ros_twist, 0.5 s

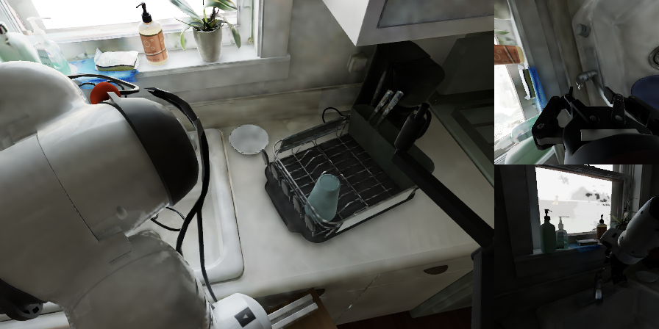R 628 83 198, 62 -39 -68, -57 38 -73, 74. Camera -81 -51 835, 57 -25 -78, -40 -92 0

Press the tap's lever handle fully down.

twist: {linear: {x: -0.083, y: 0.029, z: 0.057}, angular: {x: 0.00, y: 0.00, z: 0.01}}
gripper: {position: 0.087}
